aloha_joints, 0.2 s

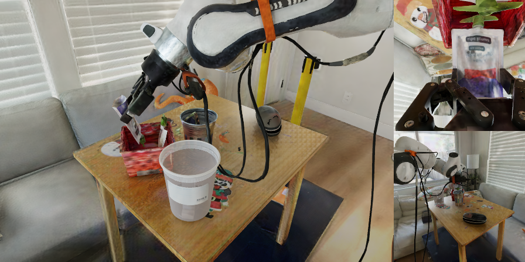R joints -10 26 29 -89 10 148 -37, 780 238 154, 49 43 -76, -68 73 -3, 67. Camera 328 590 435, 49 -70 -52, -82 -57 0
[-0.181, 0.450, 0.514, -1.559, 0.177, 2.585, -0.646, 0.76]

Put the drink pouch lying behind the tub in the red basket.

[-0.154, 0.458, 0.487, -1.610, 0.156, 2.680, -0.603, 0.31]
